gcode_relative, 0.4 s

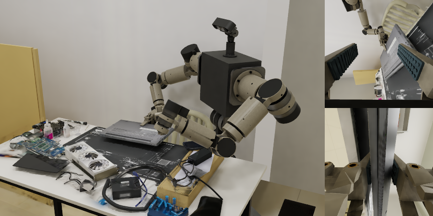R 406 -163 45, 70 71 1, 1 -2 100, 20. L 410 133 204, -33 -91 -26, -7 30 -95, 66. Camera 948 1613 831, -32 -88 -34, -94 34 0

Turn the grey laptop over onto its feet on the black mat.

T1 G91 G1 X-6.5 Y10.8 Z14.8 A1.9 B-0.1 C2.6 S0.0
T2 G91 G1 X-1.2 Y1.1 Z-0.4 A0.0 B0.0 C0.0 S66.5
